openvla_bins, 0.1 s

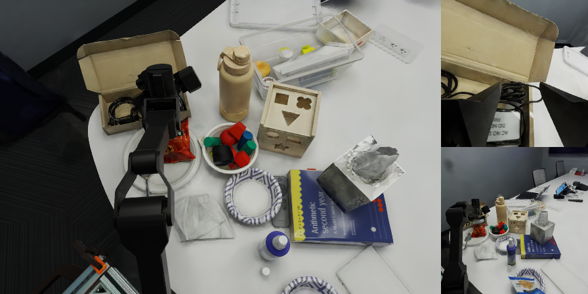R -154 -186 820, -14 -56 82, 89 -43 -15, 54. Camera 761, 0 -43 -90

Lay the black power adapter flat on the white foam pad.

128 128 129 123 127 129 157
